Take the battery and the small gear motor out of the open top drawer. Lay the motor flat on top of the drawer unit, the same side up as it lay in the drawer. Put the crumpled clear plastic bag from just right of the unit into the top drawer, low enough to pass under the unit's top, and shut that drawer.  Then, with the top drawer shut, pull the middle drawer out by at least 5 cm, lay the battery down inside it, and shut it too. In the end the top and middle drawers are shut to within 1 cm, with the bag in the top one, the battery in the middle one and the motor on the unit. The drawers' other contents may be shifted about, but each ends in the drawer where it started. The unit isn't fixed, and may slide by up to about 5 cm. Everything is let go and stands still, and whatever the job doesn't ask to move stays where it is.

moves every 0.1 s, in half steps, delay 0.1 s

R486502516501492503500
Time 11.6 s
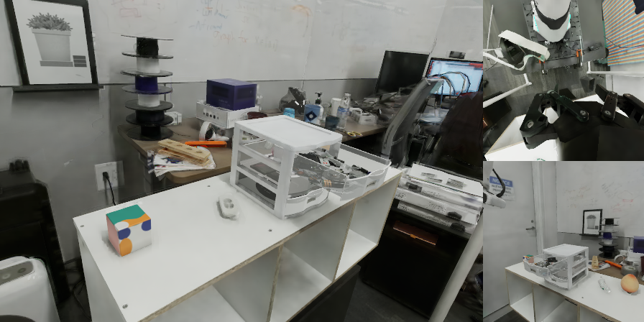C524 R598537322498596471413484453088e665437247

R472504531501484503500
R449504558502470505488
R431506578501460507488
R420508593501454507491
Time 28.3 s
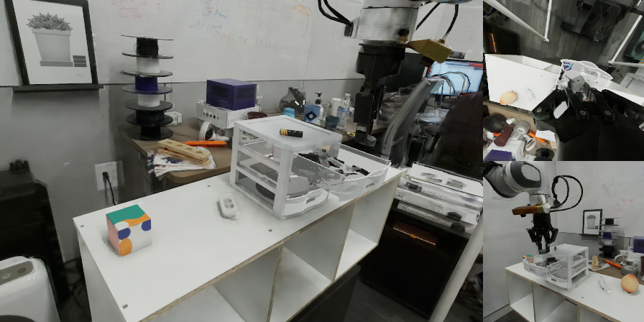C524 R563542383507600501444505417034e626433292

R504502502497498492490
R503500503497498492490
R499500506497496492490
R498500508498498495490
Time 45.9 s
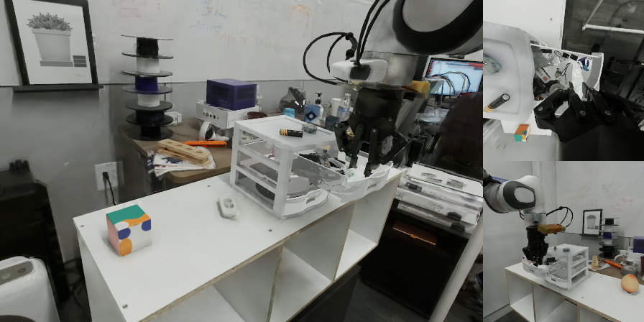C524 R562558376501600500574499433026e626434295

R490498522499500502517
R491500520499500502517
R491502515500500500510
R492502512
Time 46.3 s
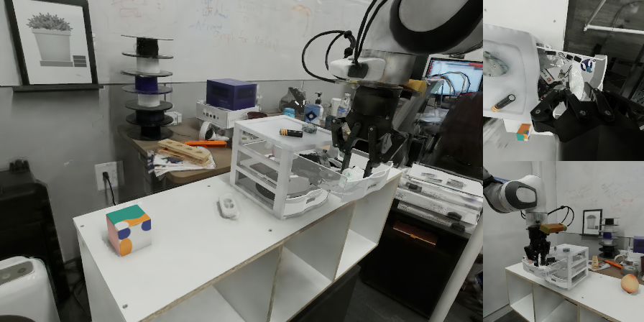C524 R561558378500600500574500433043e625434296

R493500510
R494500508
R494500508
R496500505
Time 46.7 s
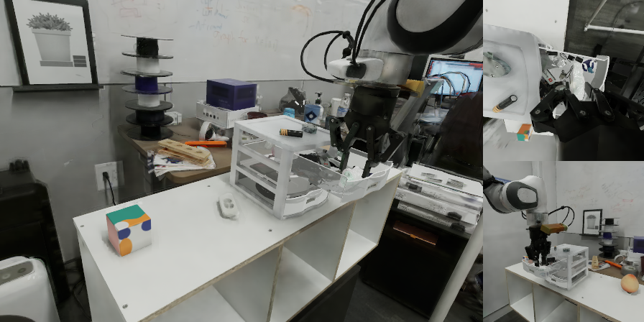C524 R560558379500600501574500433043e625435296

R498500504
hold
hold
hold
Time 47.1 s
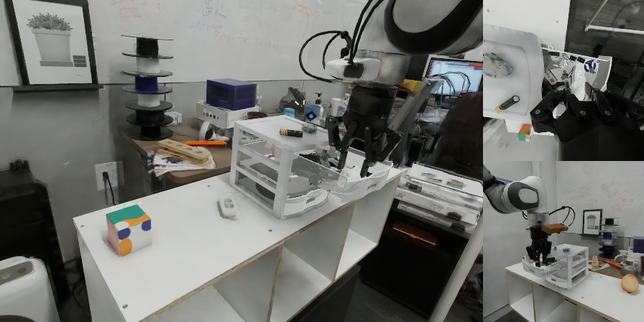C524 R560558380500600501574500433043e625435297

hold
hold
hold
hold
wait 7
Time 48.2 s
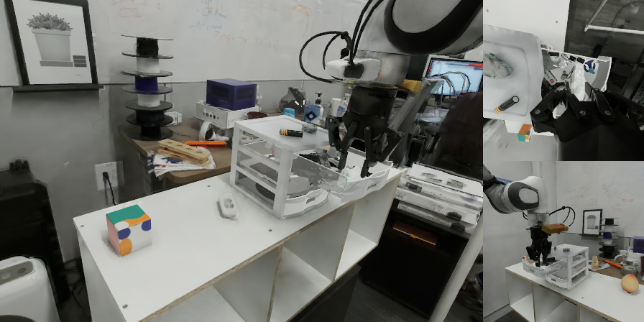C524 R560558379500600500574500433043e625435297

hold
R500472500
R501446498
R501422498
R500406496
R516416474511506501500
